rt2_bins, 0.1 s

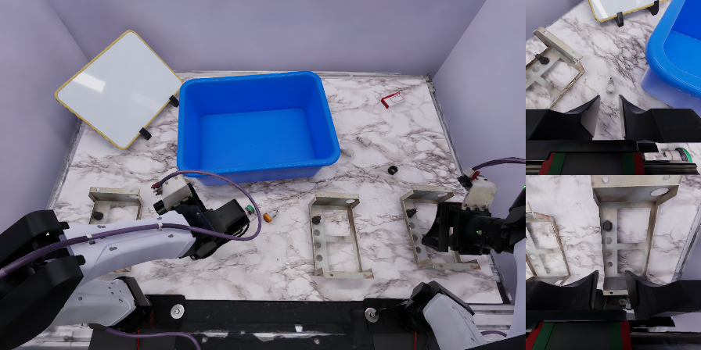R 154 -368 84, 44 14 -89, 1 -99 -15, 56. L 237 237 54, 73 57 -38, 61 -79 0, 39. Camera -24 32 715, 47 0 -89, 1 -100 1

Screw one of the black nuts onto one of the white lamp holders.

0 134 128 133 128 133 126 95 128 128 128 128 128 128 143
